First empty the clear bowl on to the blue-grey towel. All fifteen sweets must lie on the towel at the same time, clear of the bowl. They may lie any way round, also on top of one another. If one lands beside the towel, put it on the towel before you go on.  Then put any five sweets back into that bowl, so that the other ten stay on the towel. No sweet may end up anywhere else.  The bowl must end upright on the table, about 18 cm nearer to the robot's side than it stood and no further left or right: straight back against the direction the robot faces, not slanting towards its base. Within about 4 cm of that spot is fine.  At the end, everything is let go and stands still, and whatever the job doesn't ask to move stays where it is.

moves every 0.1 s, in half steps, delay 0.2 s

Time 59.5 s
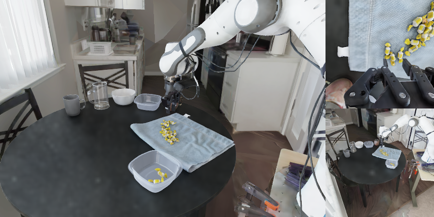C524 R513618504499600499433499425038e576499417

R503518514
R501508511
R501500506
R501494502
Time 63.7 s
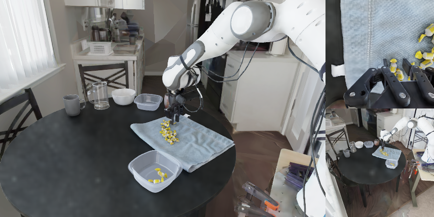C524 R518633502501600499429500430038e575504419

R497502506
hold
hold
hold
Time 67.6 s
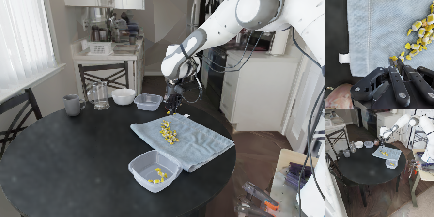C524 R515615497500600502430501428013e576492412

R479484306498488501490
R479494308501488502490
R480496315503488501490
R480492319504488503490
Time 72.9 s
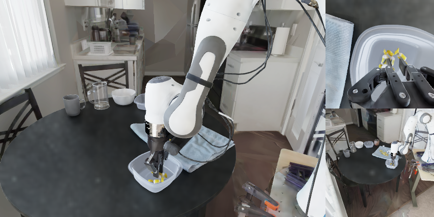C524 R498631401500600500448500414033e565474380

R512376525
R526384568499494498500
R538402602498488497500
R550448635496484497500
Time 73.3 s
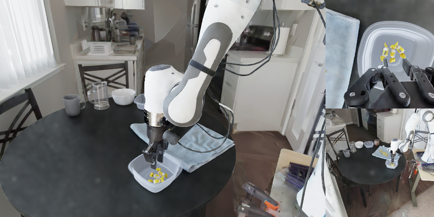C524 R497618405499600502449501414038e572469379

R550488648494482497500
R543514657492482498500
R534526660492480498500
R523538661492480498500
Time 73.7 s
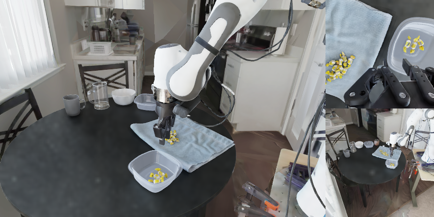C524 R507610427500600504456503410038e580466382

R518544661492480498500
R512556646491482500500
R506564631491484500500
R500564598491486500500
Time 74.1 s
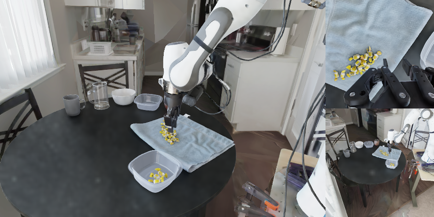C524 R514612451500600504464503407038e580470391

R492558573493490499500
R487544542493492499500
R484530525493494499500
R484520513495496498500
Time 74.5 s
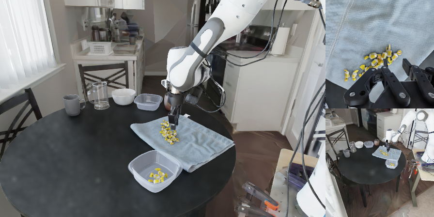C524 R516618463500600503468502405038e579476399

R488516511495498498500
R490516508
R490516508495498498500
R490516506
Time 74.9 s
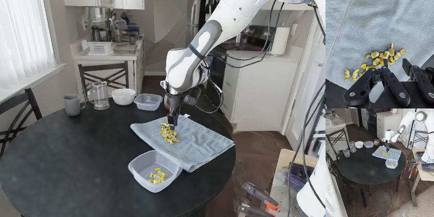C524 R515619464500600502469502405038e578478401

R491514505
R494508501
R496502497
R498498497
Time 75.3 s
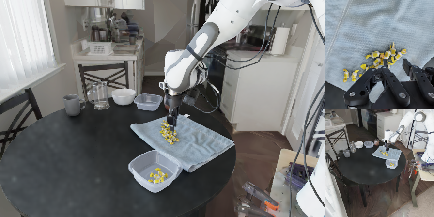C524 R514621465501600500470501405038e578480402

R500494496
R500494496
R501496497
R503496496
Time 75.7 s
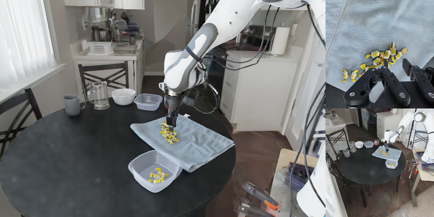C524 R514621465500600500470500405038e577480403

R503496498
R503496498
R503496498
R503496498
R503496498
R503496498
R503496498
R503498496
R503498496
R503500496
R503500496
hold
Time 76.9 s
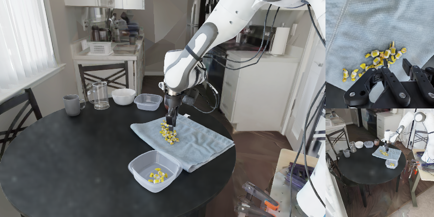C524 R514621465501600500470500405038e577480402

hold
hold
hold
hold
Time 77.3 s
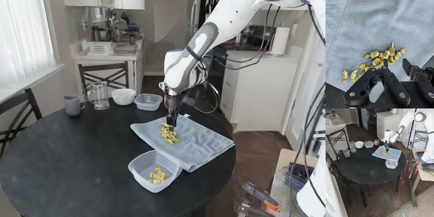C524 R514621465501600500470500405038e577480402

R514512497501506502500
R528522493501510502500
R535536492501514502500
R537544496501516502500
R525544500504512503500
R512544505504508503500
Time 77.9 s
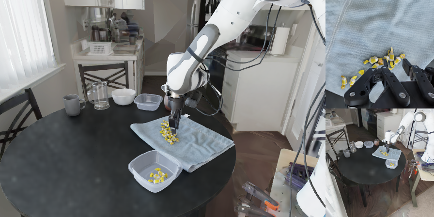C524 R518624462501600498466499406038e578480402

R502544508504506503500
R495546512504506503500
R494546515
R493544516
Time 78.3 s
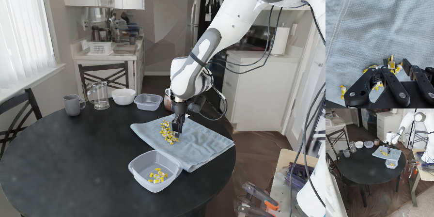C524 R521628461501600499464499407038e577480403

R493536516
R491528516
R489522517
R489518517
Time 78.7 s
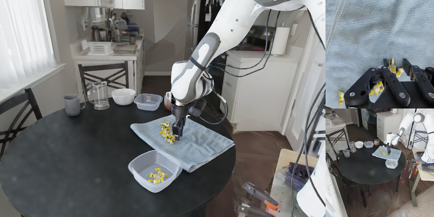C524 R521632461501600498463499407038e577482404

R489518517
R491516516
R492514514
R494508510
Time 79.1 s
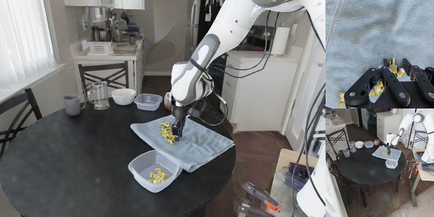C524 R521633462500600499462499408038e576483405

R497504506
hold
hold
R503496498
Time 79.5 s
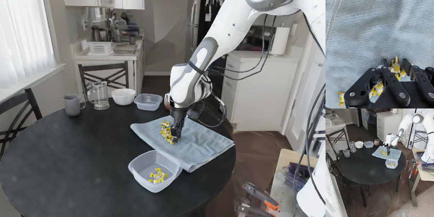C524 R520634463500600500462500408038e575485406

R503496498
R503496498
R503496496
R503496496
R503496496
R503496496
R503496496
R503496496
R503496496
R503496496
R503496496
R503496496
R503498496
R503498496
hold
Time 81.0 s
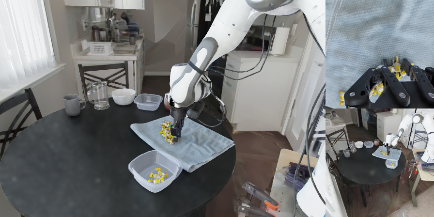C524 R520634463500600500462500407038e575485406

hold
hold
hold
R500500500498500501462
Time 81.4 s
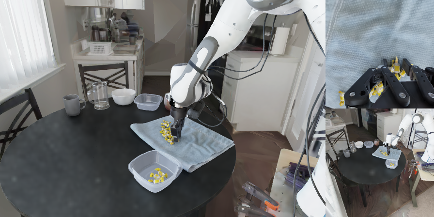C524 R520634463500600500462500407038e575484406

R500500500500500500462
R500500500498500501466
R500500500500500500476
R500500500498500501486
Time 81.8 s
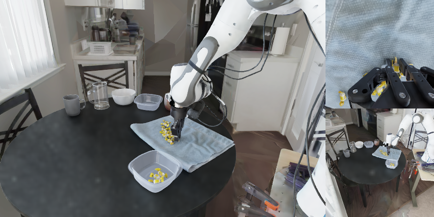C524 R520634463500600500462500407014e575484406

R500502500498500501488
R500502500498500501488
R500502500498500501489
hold
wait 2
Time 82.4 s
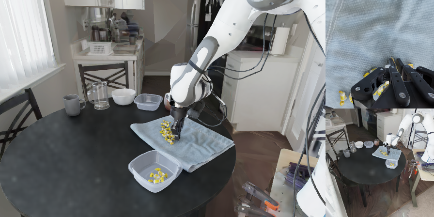C524 R520634463500600500462500408011e576484406

hold
hold
hold
hold
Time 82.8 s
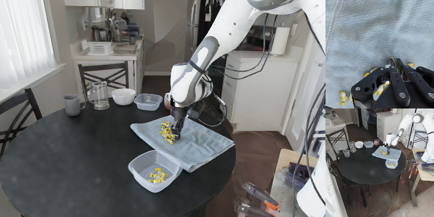C524 R520634463500600500462500408011e576484406

hold
R499478498
R498454497
R493410483
R487370473
R472362433502506499490
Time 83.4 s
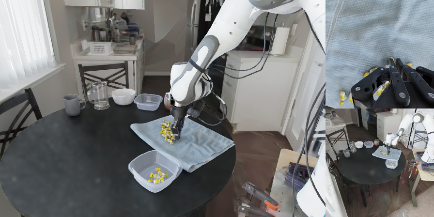C524 R520631463500600499462499407010e577481404

R463372397502510499495
R452412360502518499500
R445448338502522499500
R443474331503524501500
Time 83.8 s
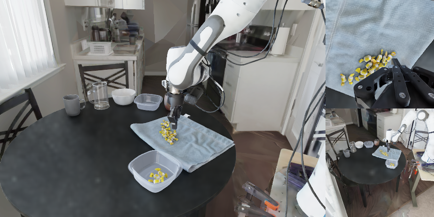C524 R513613453500600499461499408000e580473395

R440486334503524501500
R437488341504524503500
R434488347505524504500
R433496354506524506500
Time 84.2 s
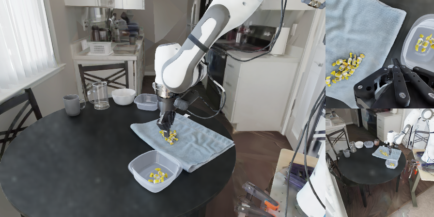C524 R504611426502600497453499412000e578468384

R434506360506524506500
R447540392506520506500
R458572420507516505500
R471598459506512503500
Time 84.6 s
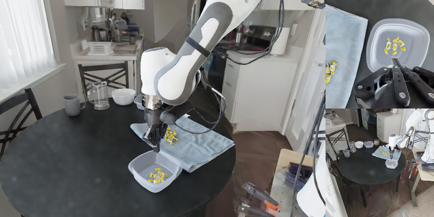C524 R495612402502600497446499416000e573468378

R478614485505508504500
R480600504505506504500
R477580513505506504500
R472548515507504505500
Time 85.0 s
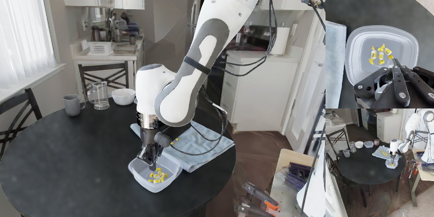C524 R494627395502600497443499418000e566473378

R469524515507504505500
R470510512507504505500
R474504510507504505500
R476504511507504505500
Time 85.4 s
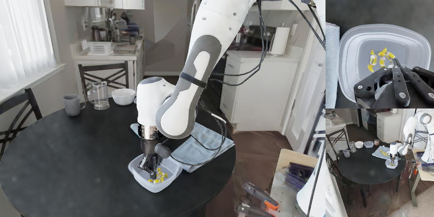C524 R494631395502600497443499418000e562476380

R478504510506502503500
R483506507505502504500
R489506504
R495506503
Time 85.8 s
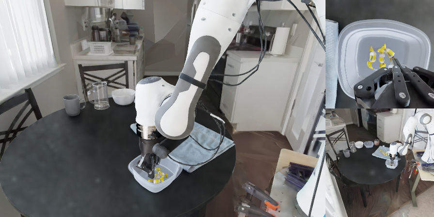C524 R491631396501600499442500418000e561477380

R499502503
hold
hold
hold
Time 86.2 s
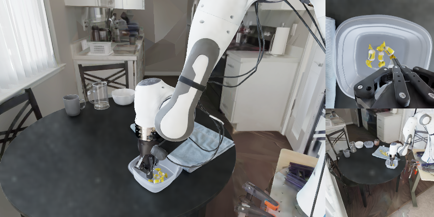C524 R491632397500600500442500419000e561478380

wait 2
R502496499500500500540
R502496499500500500540
R501470502500500500536
R502442503500500500527
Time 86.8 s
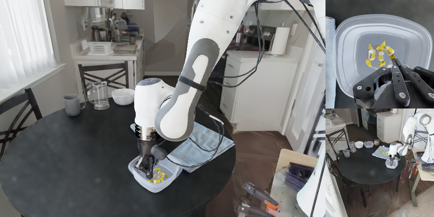C524 R491632397500600500442500419013e561477379

R506398519499500498517
R516362532498500497507
R535372579
R549398617
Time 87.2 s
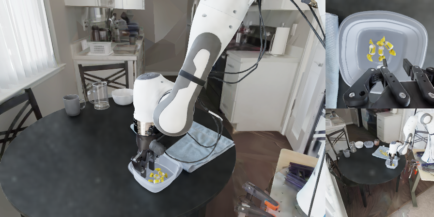C524 R489623400499600501441501419040e565474379

R561446647
R561484660494498497500
R554508664492498498500
R545518665492496498500
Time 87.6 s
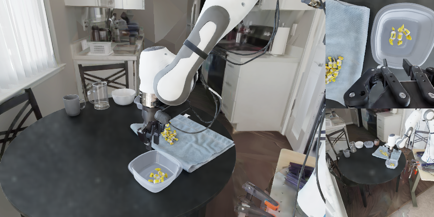C524 R495611421499600503440502420040e574469381

R536524665490496499500
R530526666490496499500
R524524651491496500500
R519522638491496500500
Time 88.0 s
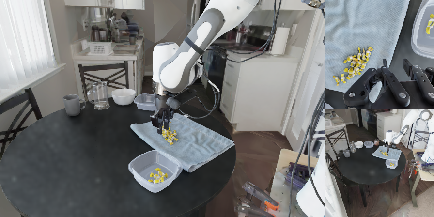C524 R504612449500600504440503420040e576472391

R509518603491496500500
R502514574491498500500
R494510538489498501500
R491508512489496501500
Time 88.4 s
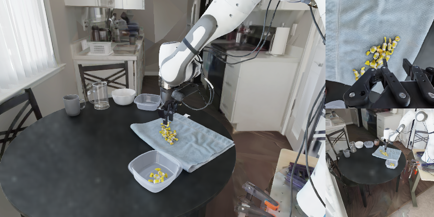C524 R509613468501600504440504420040e576478399

R490506499491496500500
R492506493492496502500
R492504490492498502500
R494504490492498502500
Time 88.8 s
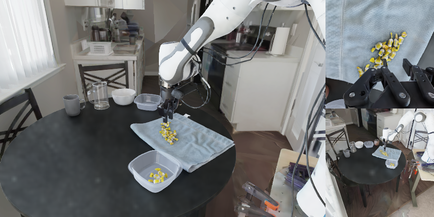C524 R509614471501600503441503420040e576480401

R495504491492498502500
R494504494
R496502497
hold
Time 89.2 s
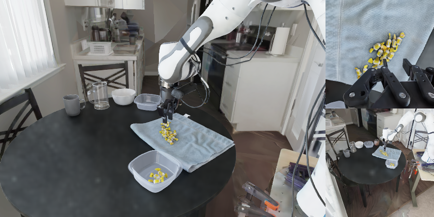C524 R508614470500600500441500419040e575480401

hold
hold
hold
hold
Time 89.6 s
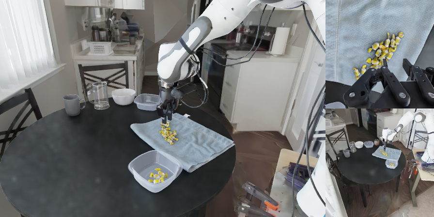C524 R507614470500600500442500419040e575480402

hold
hold
hold
R500504521502498499490
R499510544502498499490
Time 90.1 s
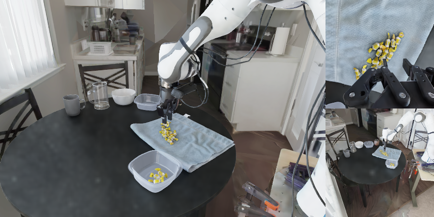C524 R508614470500600499441499419040e576481402

R498520588502496499494
R498532625501494497500
R496540646501492497500
R492546655501492497500
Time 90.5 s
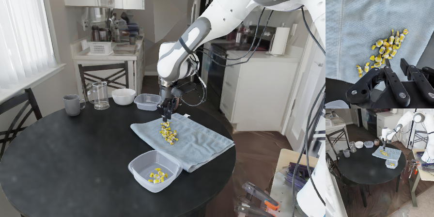C524 R508615478500600499443499418030e575485406

R488546639502492499500
R485542622502492499500
R483534594503494498500
R483524573503496498500
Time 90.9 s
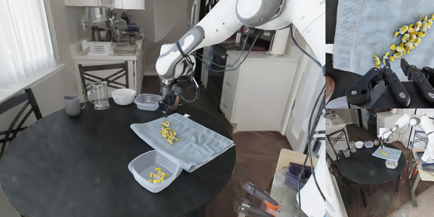C524 R508620497499600498446498416030e574497414

R485516547
R489510529
R494506517
R497504511
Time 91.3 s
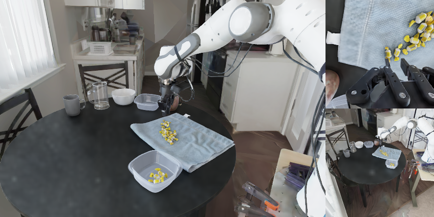C524 R507622505499600498446498416030e573506419

R498502508
R498502508
R498504505
R500504504
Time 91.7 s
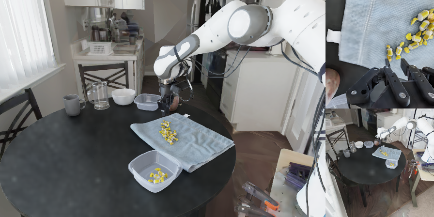C524 R506622506499600498446498416030e572507419

R502504503
R505502504
R505500504
R504498503
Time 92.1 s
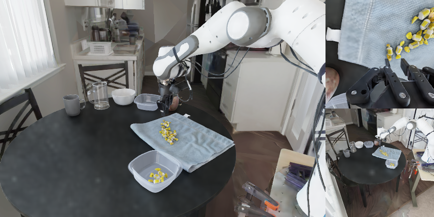C524 R506623506500600499447499415030e572508419

hold
hold
hold
hold
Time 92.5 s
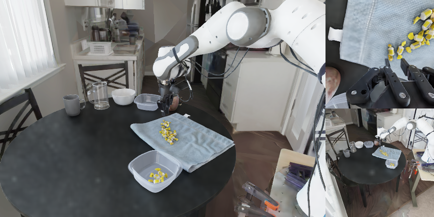C524 R506623506500600500448500415030e572508419

R517512493500496500494
R532526487500492500493
R533540486500490500500
R529546486499490503500
R518544492500492504500
R509542495500494504500
